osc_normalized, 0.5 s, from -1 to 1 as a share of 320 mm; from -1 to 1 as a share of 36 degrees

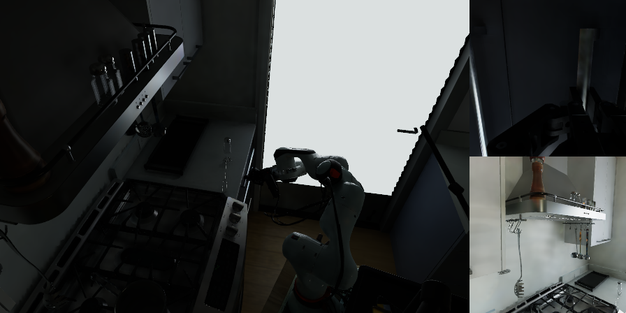R 540 -490 -79, 86 29 -42, 40 13 91, 13. Camera -52 642 1205, 38 -65 -66, -86 -51 0

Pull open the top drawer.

[-0.307, -0.104, 0.001, 0.003, -0.002, 0.000, 1.00]
